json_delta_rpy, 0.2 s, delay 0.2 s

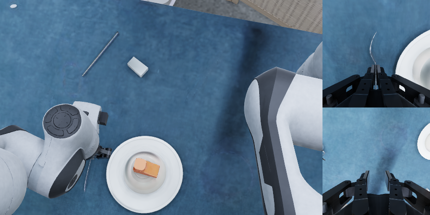R 532 -205 307, 0 0 -100, -36 93 0, 30. L 360 212 50, -1 1 -100, 11 -99 -1, 3. Camera 233 -22 1090, 28 9 -96, 30 -95 0

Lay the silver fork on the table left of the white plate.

{"right": {"grip": 0.36}, "left": {"position": {"x": -0.4, "y": -0.5, "z": -3.3}, "grip": 0.01}}
